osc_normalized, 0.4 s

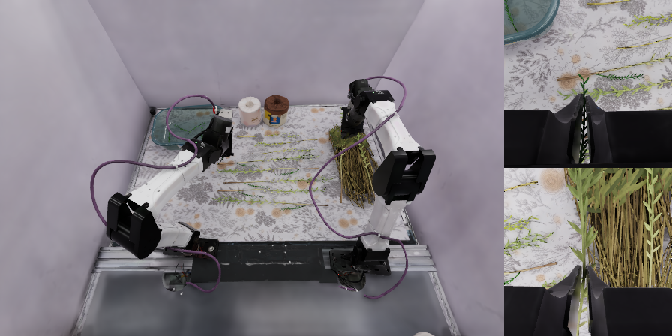R 450 -260 156, 40 -6 -91, -12 -99 1, 6. L 340 203 178, 76 0 -65, -2 -100 -2, 5. Camera -145 41 850, 51 7 -86, 9 -100 -3

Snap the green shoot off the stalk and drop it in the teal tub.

[0.134, -0.465, -0.140, 0.008, 0.008, 0.127, 1.00, 0.497, 0.488, -0.058, 0.001, 0.031, 0.159, 1.00]
